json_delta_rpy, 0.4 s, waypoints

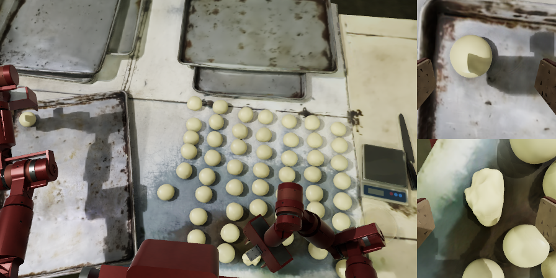R 197 -186 75, -8 11 -99, 78 63 0, 73. L 605 661 95, 26 12 -96, 35 -94 -2, 74. Camera 22 -39 1114, 46 3 -89, 9 -100 2

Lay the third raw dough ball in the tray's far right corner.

{"right": {"position": {"x": 0.2, "y": -0.1, "z": 0.0}}, "left": {"position": {"x": 6.3, "y": -138.6, "z": -3.0}, "rotation": {"roll": 1.8, "pitch": 0.7, "yaw": -25.2}}}
